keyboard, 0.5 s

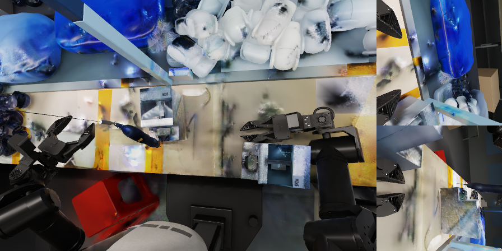R -16 818 28, -93 36 -11, -10 6 99, 17. L -550 629 79, 22 58 78, 96 1 -28, 92. Camera 849, -27 96 7, 96 27 0

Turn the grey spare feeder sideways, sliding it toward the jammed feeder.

R> d1 w5 x17
